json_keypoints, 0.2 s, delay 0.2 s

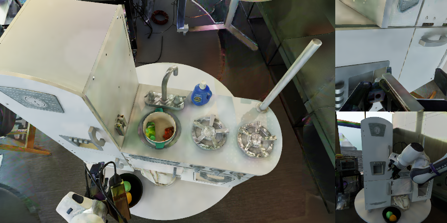R 627 216 437, 75 10 -65, -65 -8 -76, 67. Camera 479 -10 1210, 45 0 -89, 0 -100 0
{"arm": {"points": [536.8, 203.9, 515.3, 655.1, 219.3, 469.9, 598.7, 212.0, 403.9]}}

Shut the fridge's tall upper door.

{"arm": {"points": [483.3, 208.3, 530.4, 608.2, 221.5, 490.7, 536.0, 214.1, 409.8]}}
